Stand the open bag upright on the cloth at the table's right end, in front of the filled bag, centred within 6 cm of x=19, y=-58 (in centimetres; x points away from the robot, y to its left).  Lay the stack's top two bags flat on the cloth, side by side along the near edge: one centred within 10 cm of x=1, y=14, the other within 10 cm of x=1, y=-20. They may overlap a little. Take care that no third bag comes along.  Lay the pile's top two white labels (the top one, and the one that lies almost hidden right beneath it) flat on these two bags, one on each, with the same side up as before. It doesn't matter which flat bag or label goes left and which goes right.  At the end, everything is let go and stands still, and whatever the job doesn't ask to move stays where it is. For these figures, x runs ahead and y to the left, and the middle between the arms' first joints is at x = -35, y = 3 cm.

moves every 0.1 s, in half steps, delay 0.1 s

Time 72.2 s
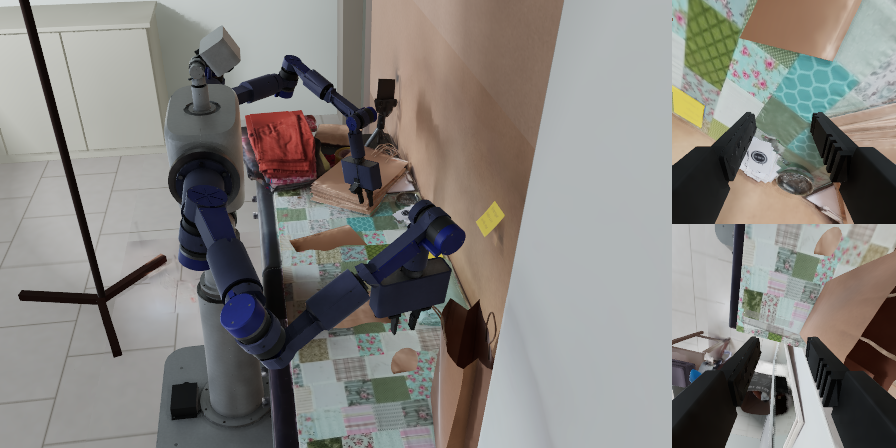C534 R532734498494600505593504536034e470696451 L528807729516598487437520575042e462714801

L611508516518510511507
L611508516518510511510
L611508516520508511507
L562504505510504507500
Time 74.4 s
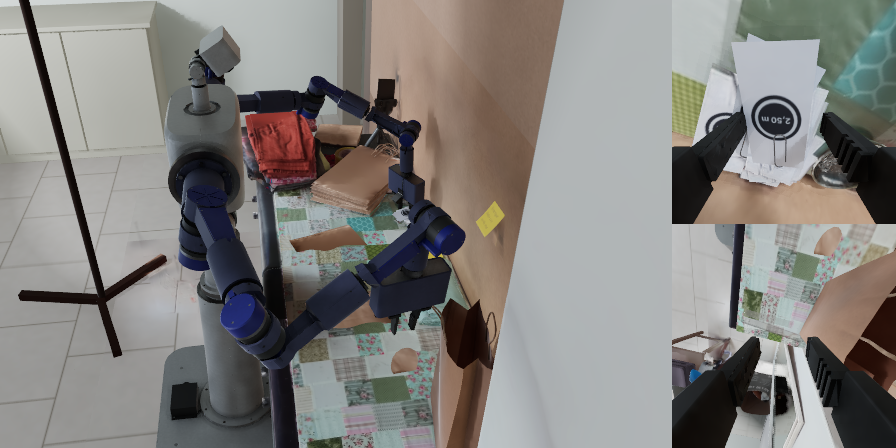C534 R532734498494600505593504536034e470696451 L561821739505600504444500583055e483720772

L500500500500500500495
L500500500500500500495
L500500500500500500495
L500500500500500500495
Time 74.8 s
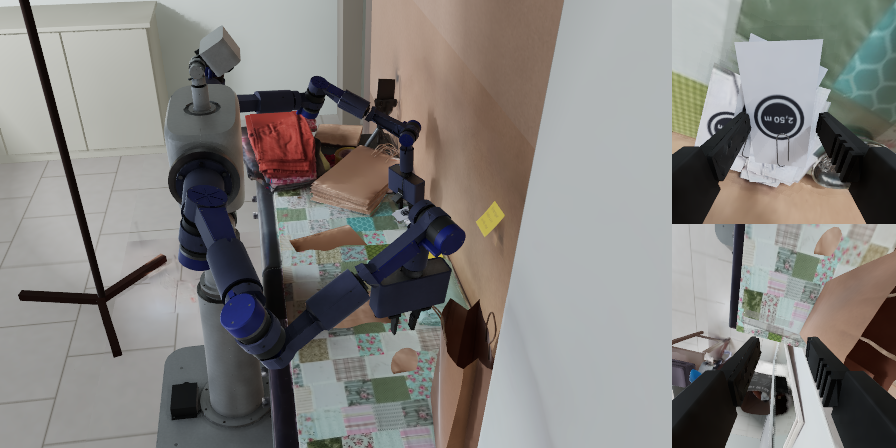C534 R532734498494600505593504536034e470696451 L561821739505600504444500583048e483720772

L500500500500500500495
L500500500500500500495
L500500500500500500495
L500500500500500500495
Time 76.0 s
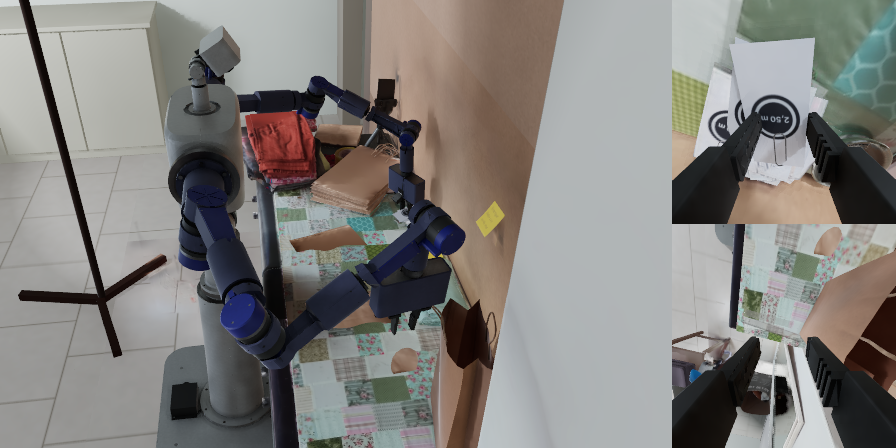C534 R532734498494600505593504536034e470696451 L561821739505600504444500583032e483720772

L500500500500500500495
L500500500500500500495
L500500500500500500495
L500500500500500500495
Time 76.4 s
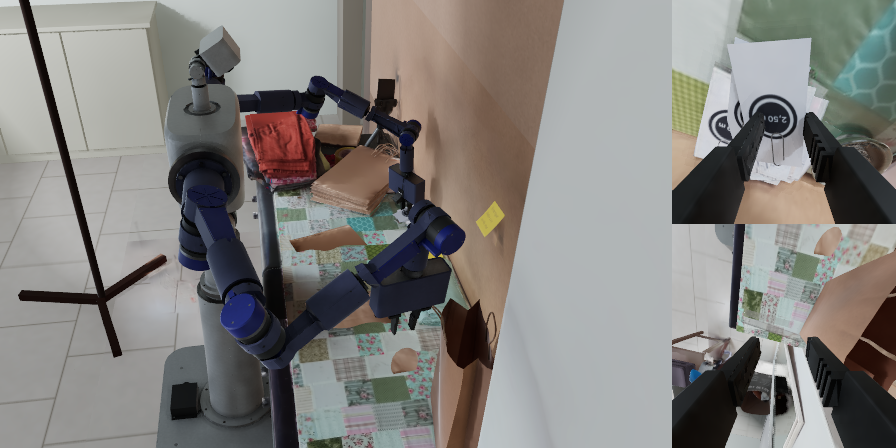C534 R532734498494600505593504536034e470696451 L561821739505600504444500583027e483720772

L500500500500500500495
L500500500500500500495
L500500500500500500495
L498500501500500500508
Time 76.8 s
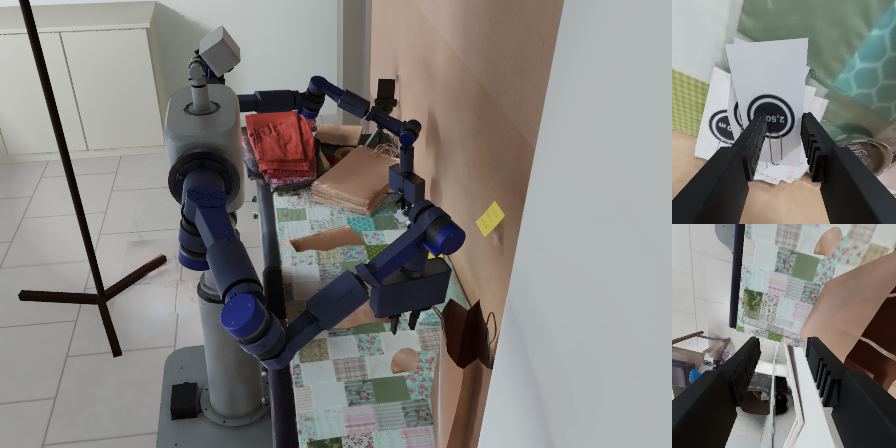C534 R532734498494600505593504536034e470696451 L561821739505600504444500583024e483720772

hold
L500494500
L500488500
L500478500
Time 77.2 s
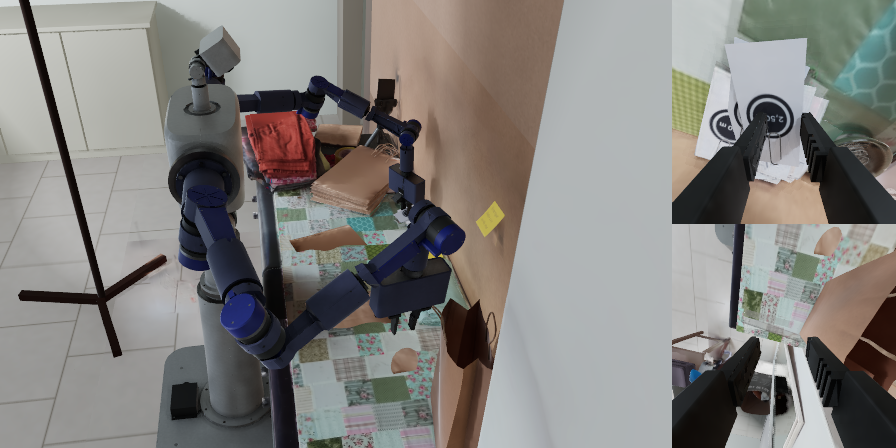C534 R532734498494600505593504536034e470696451 L562821739506600504444500583023e483720772

L500468500
L501464502
L501464502500500500508
L502478499
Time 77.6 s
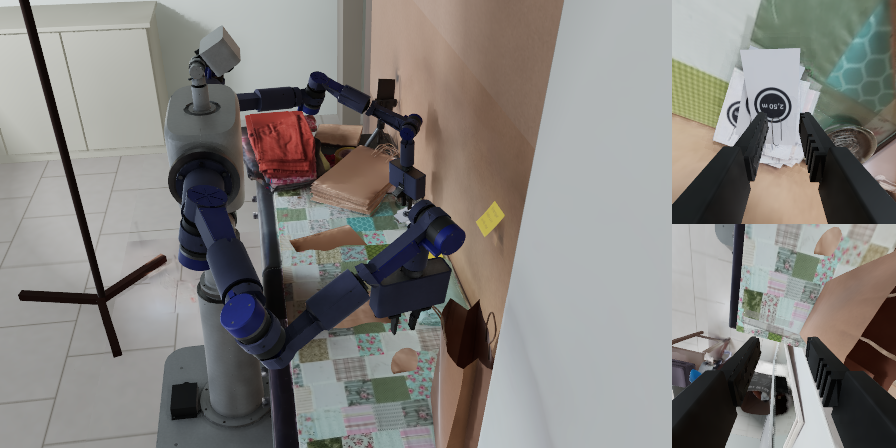C534 R532734498494600505593504536034e470696451 L562814738506600504444500583023e483717773

L502494499
hold
L498500501500498500508
hold
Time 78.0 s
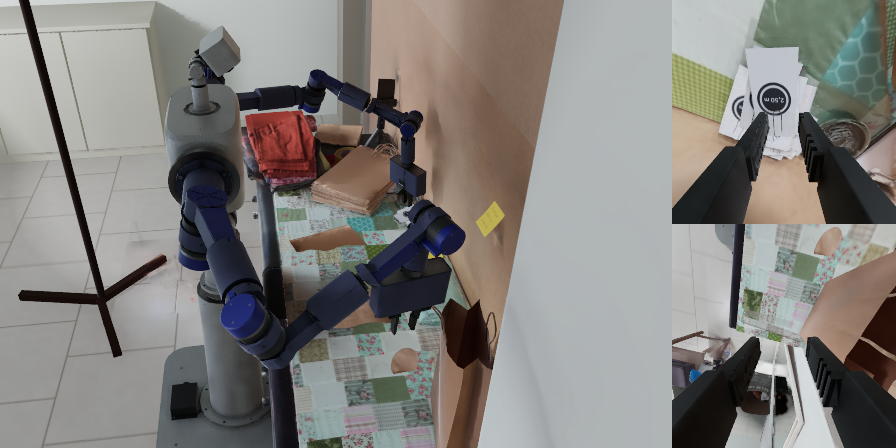C534 R532734498494600505593504536034e470696451 L562812738506600504444500583021e483716773

hold
hold
L500500500500500500508
L502510491508500506537
L504518484518498511538
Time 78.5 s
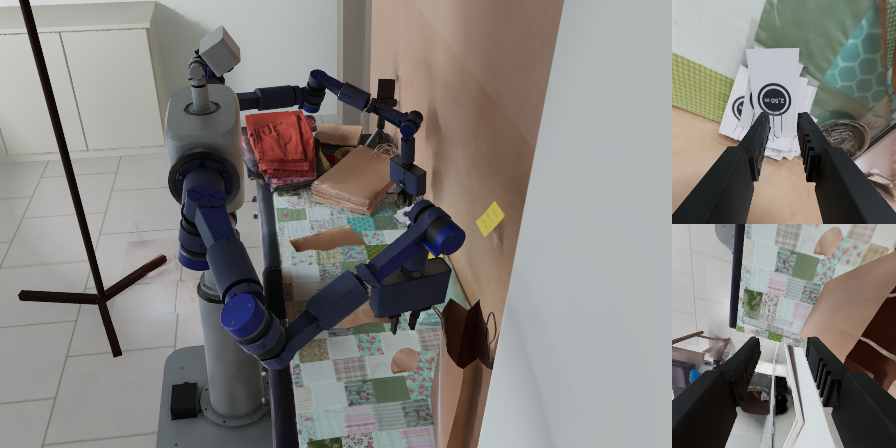C534 R532734498494600505593504536034e470696451 L562813739505600505443498582026e484716772

L505520482512500507526
L503518489502502501509
L501518498
L501520496
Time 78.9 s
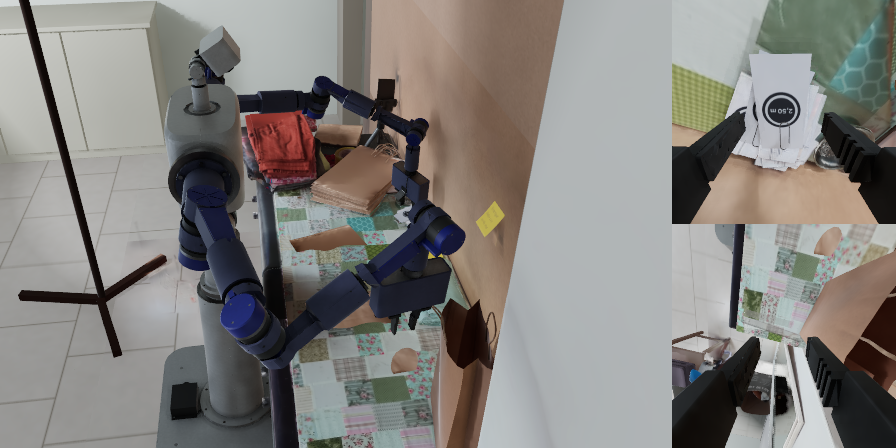C534 R532734498494600505593504536034e470696451 L562817736501599511443491582057e487717764

L499512498
hold
hold
hold
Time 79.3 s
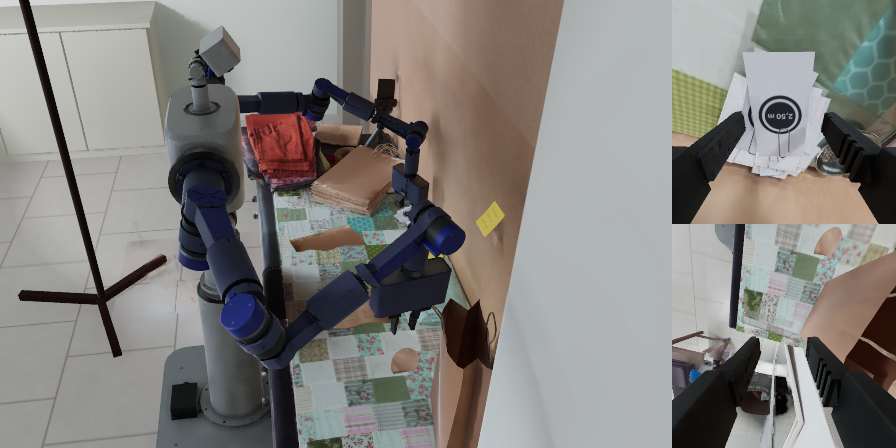C534 R532734498494600505593504536034e470696451 L562819736500599511443491582057e487719763

L502506499
L502510499
L501512498
L501512498
L501508498
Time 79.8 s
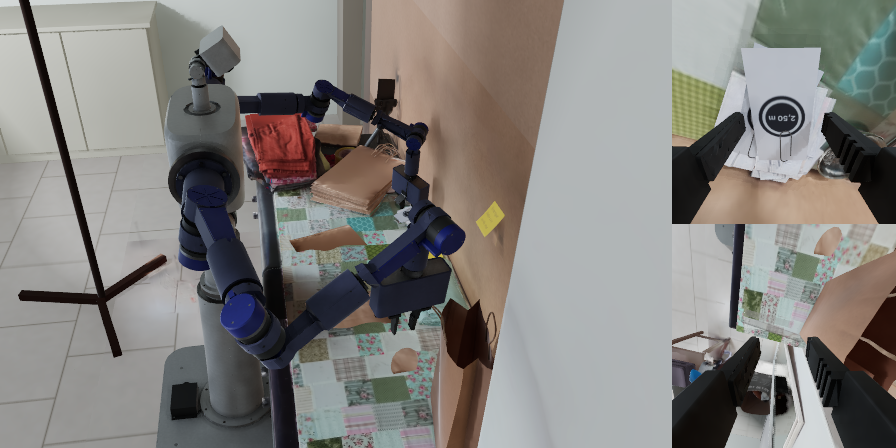C534 R532734498494600505593504536034e470696451 L563820736501599511443491582057e487720762

hold
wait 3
L500502500
L500504500
hold
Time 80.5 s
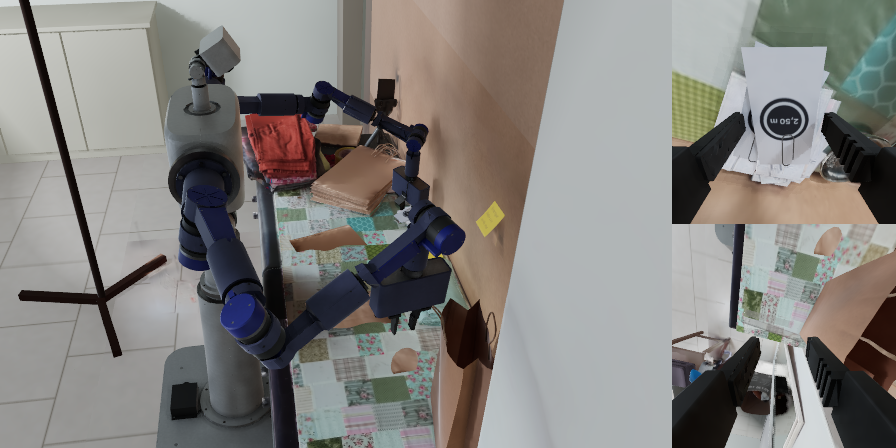C534 R532734498494600505593504536034e470696451 L563821736501599511443491582057e487721761

hold
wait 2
L500500500500500500495
L501500502500498500495
L500502500500500500495
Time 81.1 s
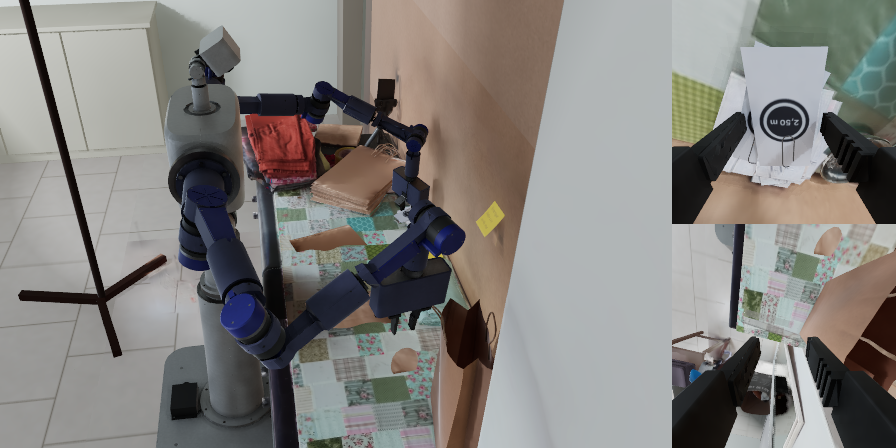C534 R532734498494600505593504536034e470696451 L563821736500599511443491582055e487721761

L500502500500500500495
L498500501500500500495
L500500500500500500495
L500500500500500500495
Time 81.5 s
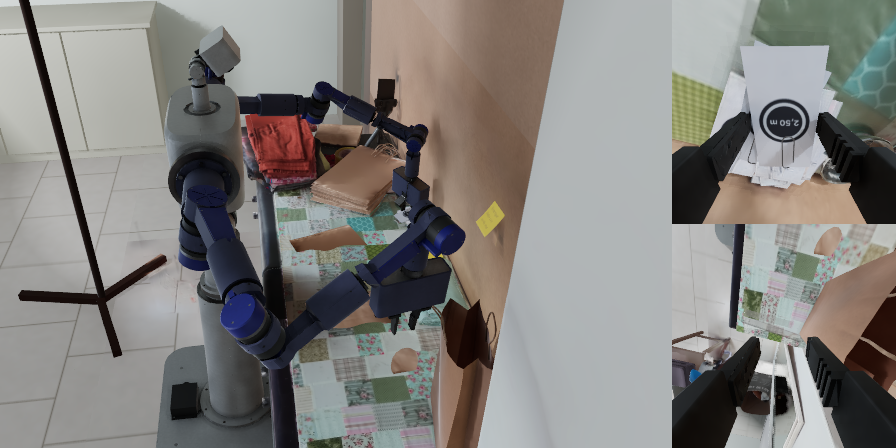C534 R532734498494600505593504536034e470696451 L563822736500599511443491582049e487721761

L500500500500500500495
L500500500500500500495
L500500500500500500495
L501500502500500500495
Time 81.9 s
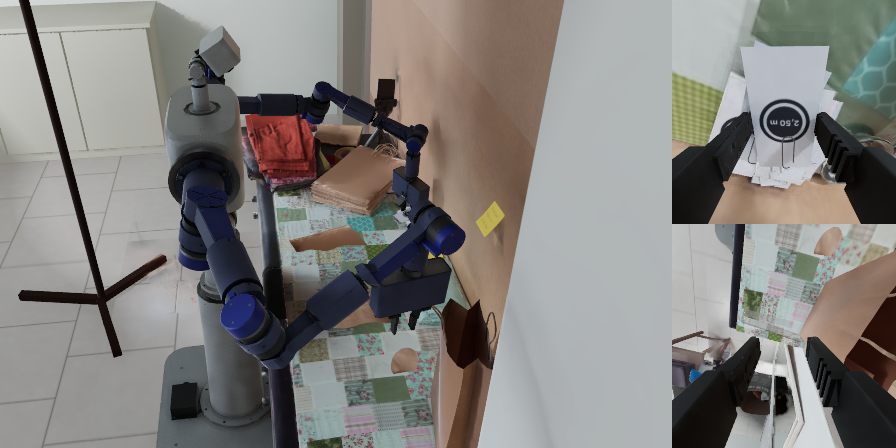C534 R532734498494600505593504536034e470696451 L563822736500599511443491582045e487721761

L500500500500500500508
hold
hold
hold
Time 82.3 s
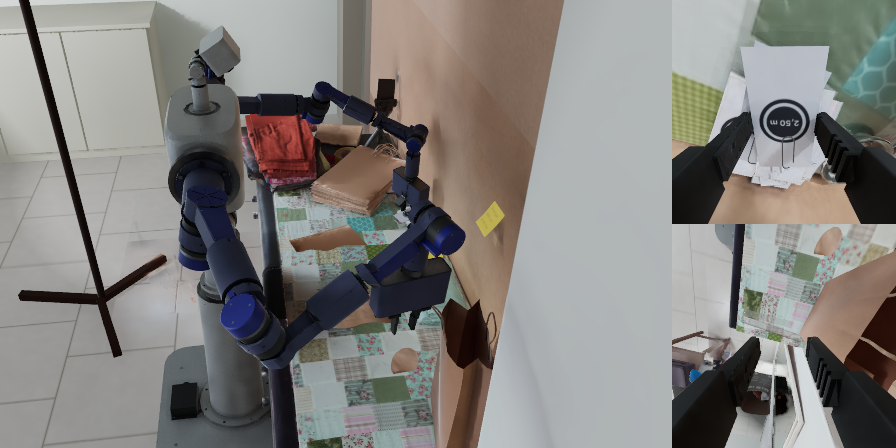C534 R532734498494600505593504536034e470696451 L563822736501599511443491582045e487721761

L500494500
L499488498
L500476500
L500468500
L501464502
L501464502
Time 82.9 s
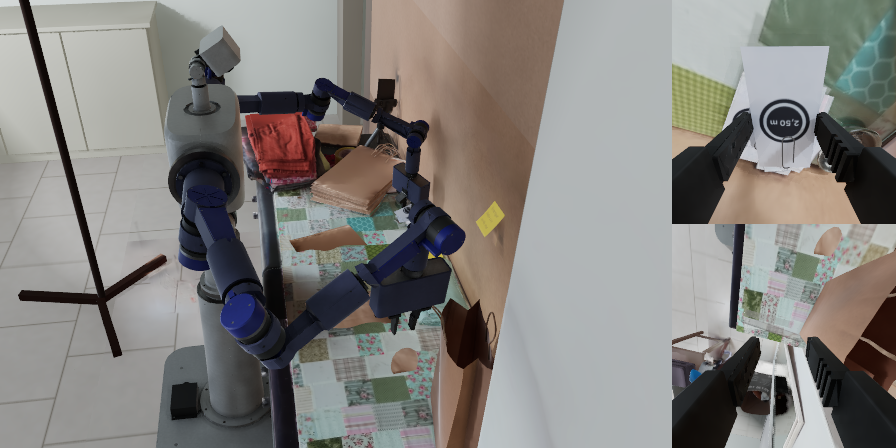C534 R532734498494600505593504536034e470696451 L563817735501599511443491582045e487718762

L502480501
L502494499
hold
hold
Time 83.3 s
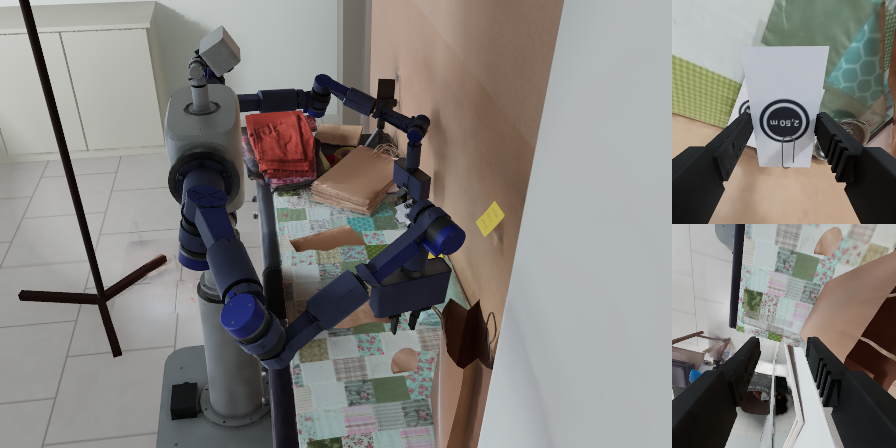C534 R532734498494600505593504536034e470696451 L563813735501599511443491582045e488715763

L483490457500504500500
L465478414498508501500
L459476393496512499500
L460482391496510499500
L456494384498510501500
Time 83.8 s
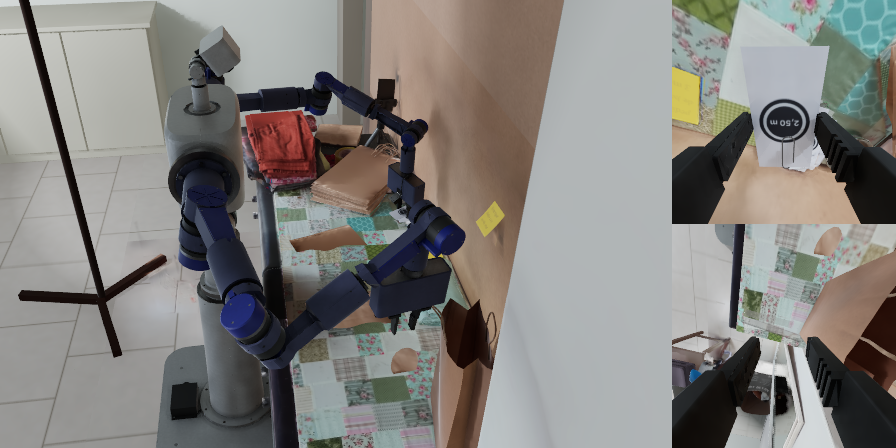C534 R532734498494600505593504536034e470696451 L556810719501600509447493585045e489713762

L452504379498512501500
L451508375496512501500
L451510375496510501500
L450512373498510499500
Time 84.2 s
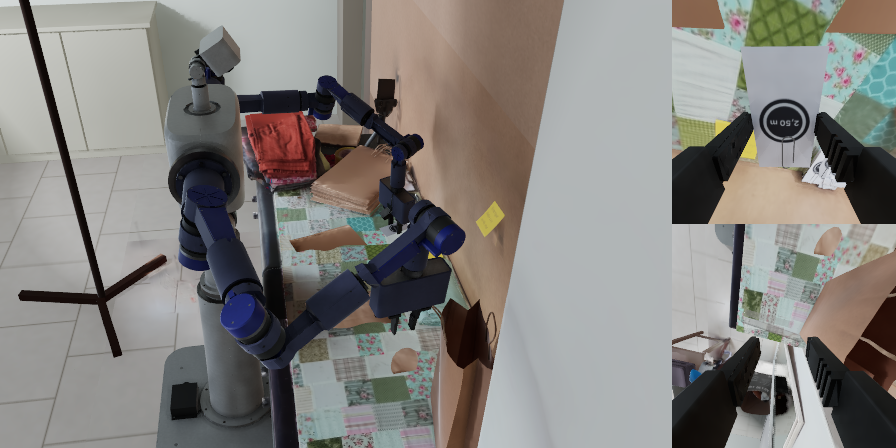C534 R532734498494600505593504536034e470696451 L546810693501600507454494588045e491713751

L450512373498512499500
L449510373496512501500
L449510373496510501500
L450512373498510501500
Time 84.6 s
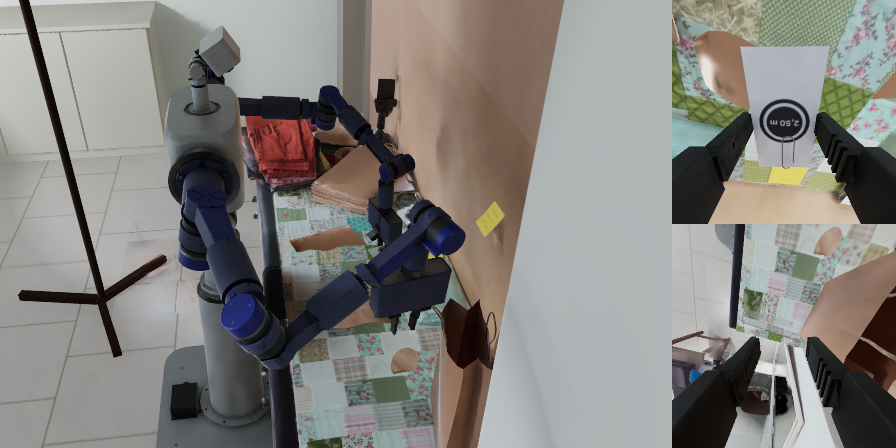C534 R532734498494600505593504536034e470696451 L536812666502600505461496592045e493715735

L448512371498510501500
L449510373496510501500
L449512375496510499500
L453516389498510499500
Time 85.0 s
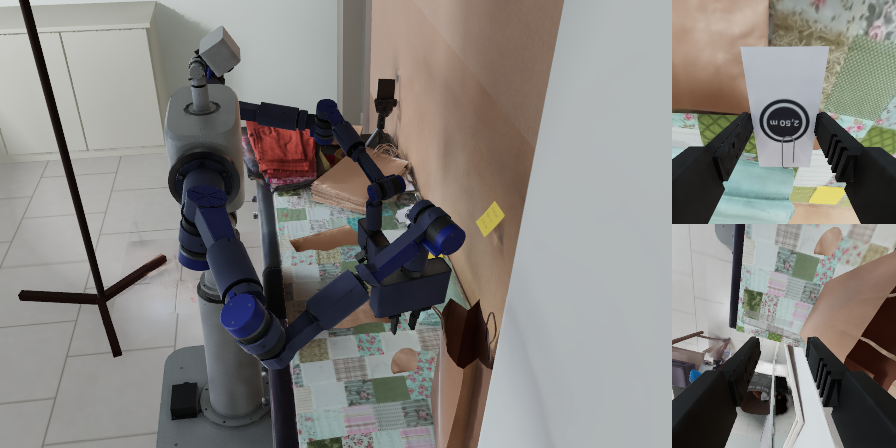C534 R532734498494600505593504536034e470696451 L526815640502600503467498594045e491718715

L459518402498508501500
L470522425
L476526445498504501500
L482530461
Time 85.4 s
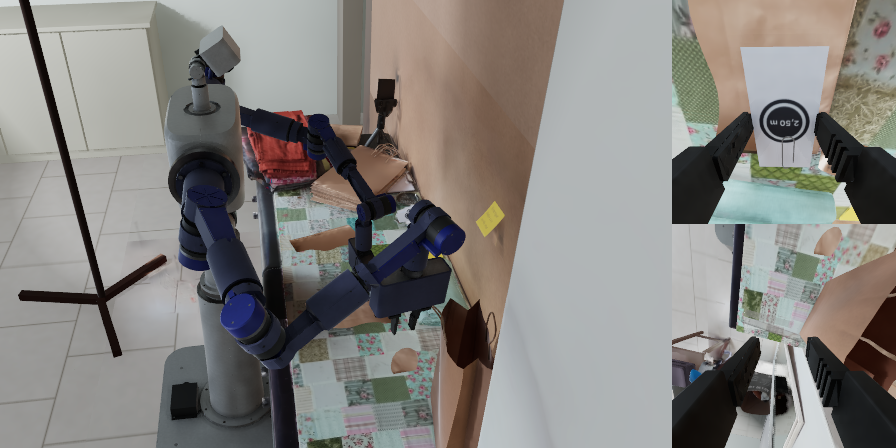C534 R532734498494600505593504536034e470696451 L519819622502600501471500596045e485722699

L486534473
L487534477
L489534478
L494520487500500500514
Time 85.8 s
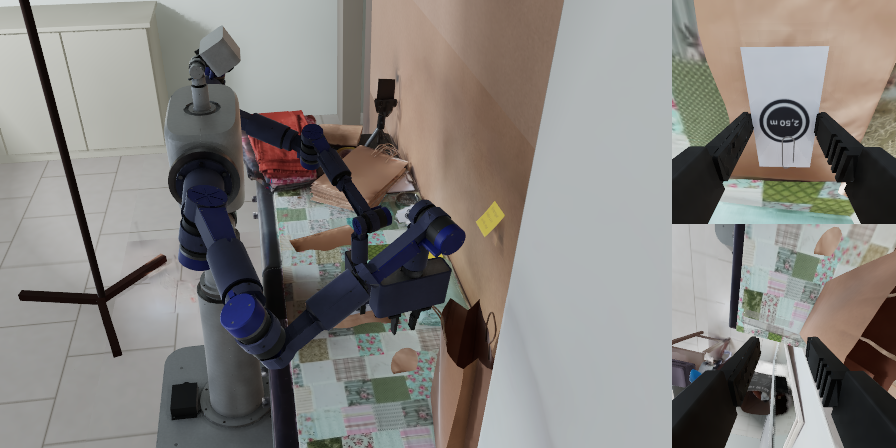C534 R532734498494600505593504536034e470696451 L516826616502600501472500596045e481726692

L494506495500500500513
L500500500500500500506
hold
hold
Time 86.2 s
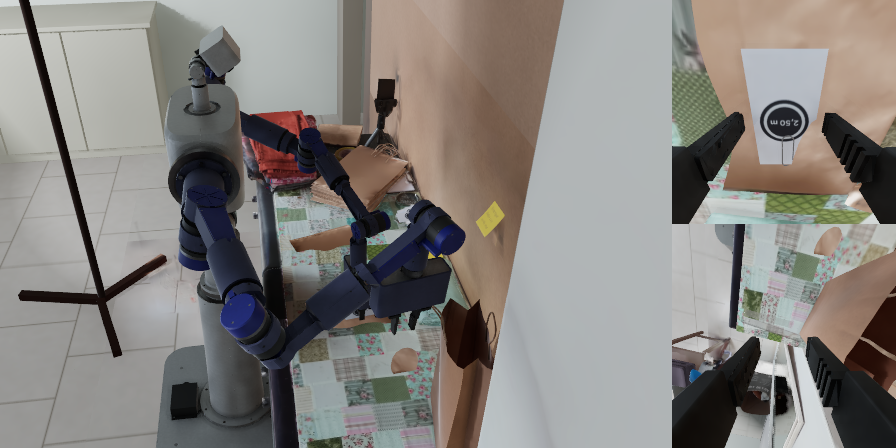C534 R532734498494600505593504536034e470696451 L516827615502600501472500596058e480727690

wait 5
L502472506
L506444513
L528450561502500499500
L545466604504500501500
L556474627
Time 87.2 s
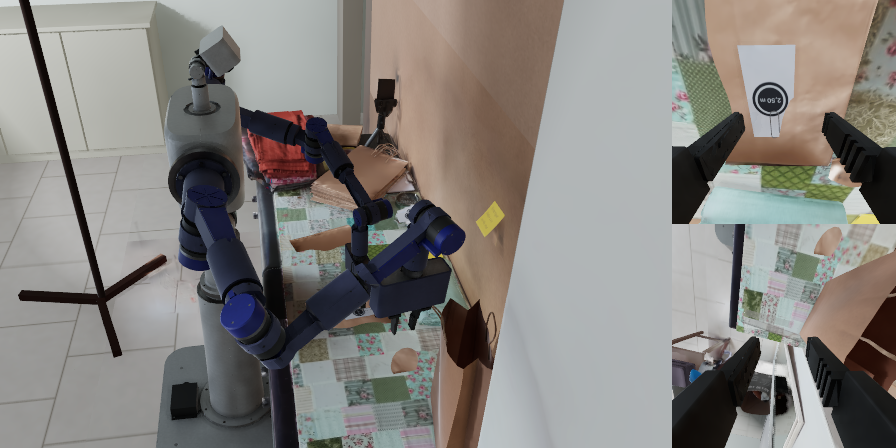C534 R532734498494600505593504536034e470696451 L518819622502600501473500596058e485722699

L555478632502500499500
L554480636504502501500
L556478636
L556478634
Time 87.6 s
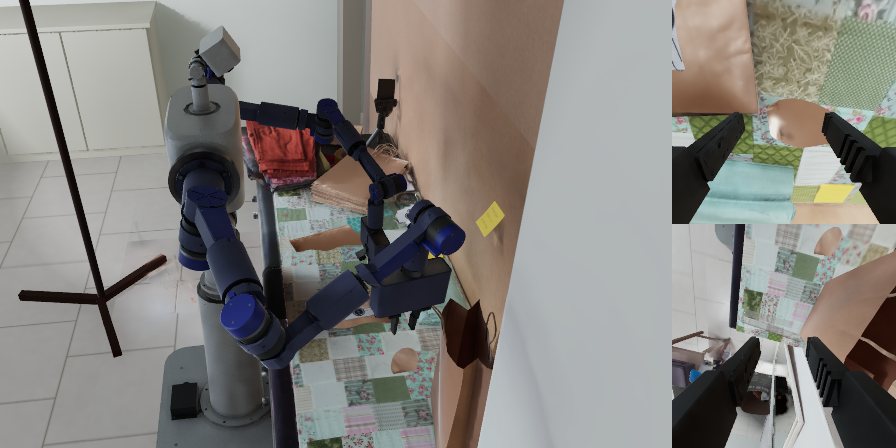C534 R532734498494600505593504536034e470696451 L530814650501600504474497597058e492717722

L556478634504500499500
L554480634
L553480632502500501500
L553486630502500501500
